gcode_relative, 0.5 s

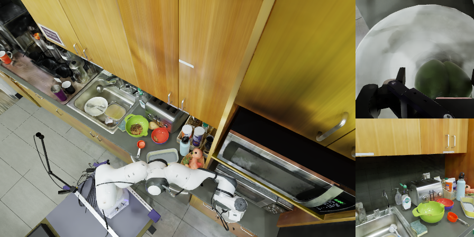R 442 -640 61, 15 3 -99, 94 -30 13, 88. Camera 65 -488 1566, 38 32 -87, 63 -77 0

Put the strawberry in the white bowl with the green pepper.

G91 G1 X-7.2 Y9.4 Z43.3 A0.1 B-1.8 C0.6 S87.6
